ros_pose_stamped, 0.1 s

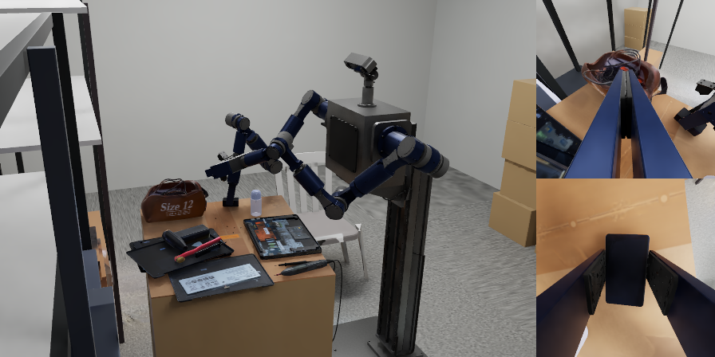R 460 -206 28, 22 7 -97, -34 -93 -14, 37. L 568 -74 199, 51 -75 -42, -83 -56 0, 0. Camera 989 1675 829, -32 -88 -34, -94 34 0
right_pose: {position: {x: 0.4595, y: -0.2061, z: 0.0284}, orientation: {x: -0.977, y: 0.177, z: -0.102, w: 0.053}}
right_gripper: {position: 0.0365}
left_pose: {position: {x: 0.5677, y: -0.0742, z: 0.1988}, orientation: {x: 0.744, y: -0.395, z: 0.476, w: 0.254}}
left_gripper: {position: 0.0000}

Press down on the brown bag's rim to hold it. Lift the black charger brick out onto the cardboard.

right_pose: {position: {x: 0.4598, y: -0.2059, z: 0.0207}, orientation: {x: -0.977, y: 0.177, z: -0.105, w: 0.054}}
right_gripper: {position: 0.0223}
left_pose: {position: {x: 0.5615, y: -0.0648, z: 0.2041}, orientation: {x: 0.744, y: -0.395, z: 0.476, w: 0.254}}
